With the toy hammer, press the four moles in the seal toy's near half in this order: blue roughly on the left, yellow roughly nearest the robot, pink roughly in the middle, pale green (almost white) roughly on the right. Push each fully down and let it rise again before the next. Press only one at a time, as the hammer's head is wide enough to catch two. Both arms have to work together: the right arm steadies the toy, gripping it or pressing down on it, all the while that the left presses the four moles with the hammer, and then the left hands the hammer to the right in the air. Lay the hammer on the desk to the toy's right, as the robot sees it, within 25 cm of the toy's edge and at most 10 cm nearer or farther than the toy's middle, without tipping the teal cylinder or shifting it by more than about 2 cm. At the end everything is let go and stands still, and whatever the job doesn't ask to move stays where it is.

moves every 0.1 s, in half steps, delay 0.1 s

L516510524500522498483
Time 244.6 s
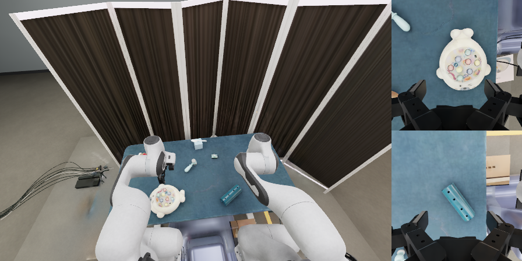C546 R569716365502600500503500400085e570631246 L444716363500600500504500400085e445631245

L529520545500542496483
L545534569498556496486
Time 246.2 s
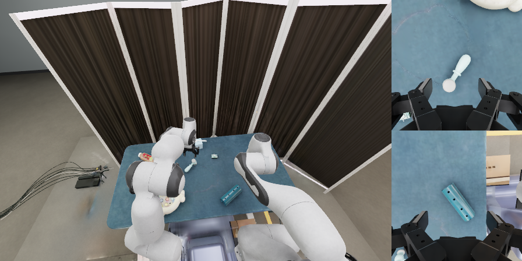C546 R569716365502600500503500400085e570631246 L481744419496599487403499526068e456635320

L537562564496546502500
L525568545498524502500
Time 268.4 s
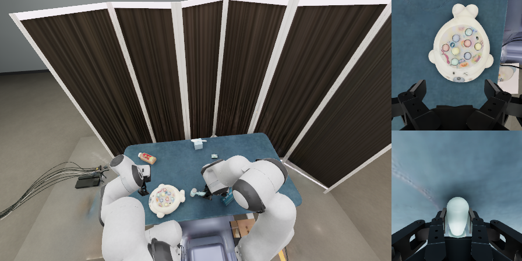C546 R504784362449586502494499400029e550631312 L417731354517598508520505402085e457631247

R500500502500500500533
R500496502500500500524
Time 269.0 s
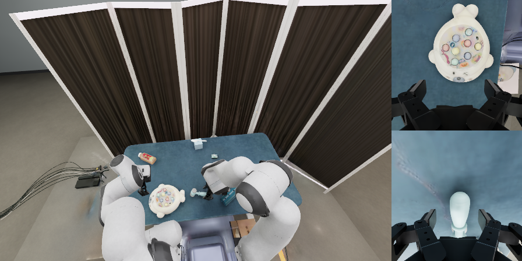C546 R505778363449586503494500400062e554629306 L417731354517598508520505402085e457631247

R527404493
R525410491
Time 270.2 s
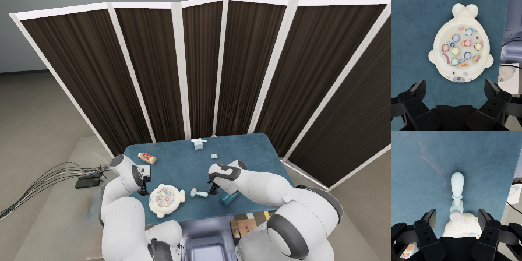C546 R512755362449586502494500400062e569623281 L417731354517598508520505402085e457631247

hold
hold
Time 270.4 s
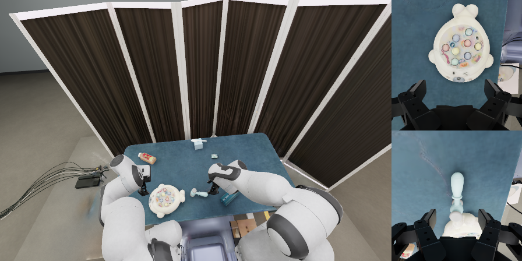C546 R511755362449586502495499400062e569623281 L417731354517598508520505402085e457631247

hold
hold
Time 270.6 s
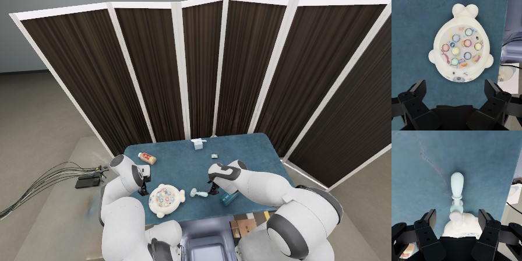C546 R511755362449586502495499400062e569623281 L417731354517598508520505402085e457631247

hold
hold
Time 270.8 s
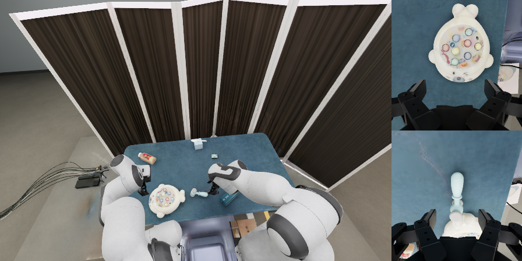C546 R511755362449586502495499400062e569623281 L417731354517598508520505402085e457631247

hold
hold
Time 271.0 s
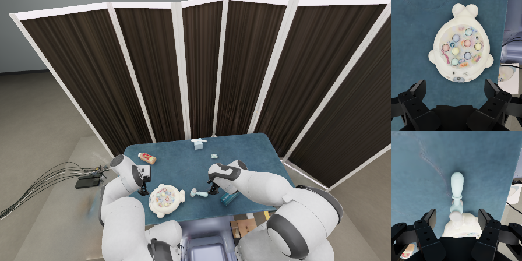C546 R511755362449586502495499400062e569623281 L417731354517598508520505402085e457631247

done
